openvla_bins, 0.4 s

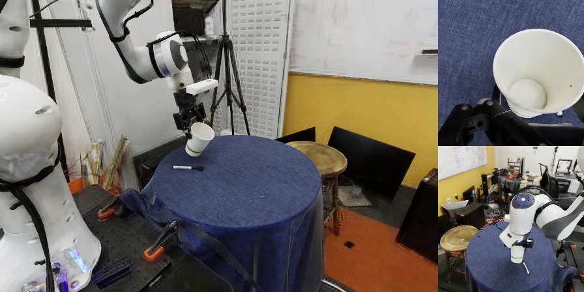R -84 -43 868, 25 92 31, -52 40 -75, 77. Camera 475, -3 -89 -45

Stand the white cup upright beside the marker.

107 129 166 96 141 73 224
